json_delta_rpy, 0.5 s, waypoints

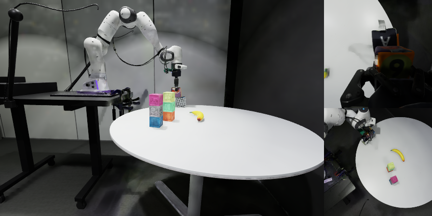R 624 48 134, 0 0 -100, 2 100 0, 71. Camera 582 -1221 245, -6 98 -20, 100 6 0

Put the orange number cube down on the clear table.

{"arm": {"position": {"x": 26.5, "y": -108.6, "z": 20.0}, "rotation": {"roll": 0.0, "pitch": 0.3, "yaw": -5.9}, "grip": 0.37}}
